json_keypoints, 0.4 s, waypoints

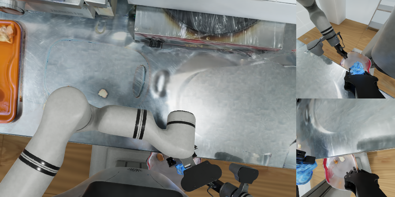R 10 -232 -62, 9 49 -87, -15 -86 -49, 4. L 77 -146 58, -42 -22 -88, -48 88 1, 37. Camera 278 15 808, -2 -4 -100, 12 -99 4
{"right": {"points": [-0.6, -290.6, 42.5, 11.7, -222.1, -55.9, 8.0, -242.7, -67.8]}, "left": {"points": [126.6, -119.3, 164.2, 62.8, -121.2, 58.6, 90.5, -171.2, 58.3]}}

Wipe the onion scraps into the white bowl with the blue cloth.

{"right": {"points": [-0.5, -290.3, 42.7, 11.4, -223.7, -56.9, 8.3, -240.8, -66.8]}, "left": {"points": [164.6, -91.9, 182.3, 119.0, -109.6, 72.3, 130.0, -126.3, 72.3]}}
